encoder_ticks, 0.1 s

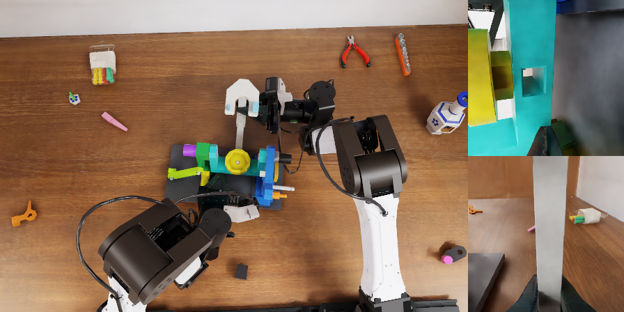R joints 10 146 78 69 -74 1, 476 -8 86, 12 99 1, 99 -12 0, 12. L joints -47 115 19 75 -34 76, 316 50 45, 93 -17 -32, -32 1 -95, 0. Camera 33 35 906, 36 -2 -93, -4 -100 1
2159,3704,2937,2832,1204,2055,12,1509,3357,2261,2906,1659,2907,0

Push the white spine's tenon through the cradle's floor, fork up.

2159,3704,2937,2832,1204,2055,0,1510,3353,2260,2911,1659,2905,0
